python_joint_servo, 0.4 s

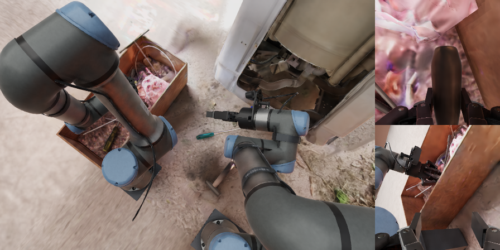R joints -61 -107 -134 -14 148 -3, 344 84 374, -29 81 -51, 48 -34 -81, 63. L joints -11 -114 -148 -27 81 101, 216 416 144, 9 -33 -94, -39 -88 27, 35. Camera 76 1 1232, 20 15 -97, 60 -80 0
right.servo_j([-1.073, -1.860, -2.345, -0.248, 2.581, -0.056])
right.gripper.move(0.063)
left.servo_j([-0.198, -1.984, -2.577, -0.467, 1.412, 1.771])
left.gripper.move(0.035)

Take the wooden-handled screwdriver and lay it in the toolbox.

left.servo_j([-0.200, -2.028, -2.572, -0.431, 1.411, 1.764])
left.gripper.move(0.000)
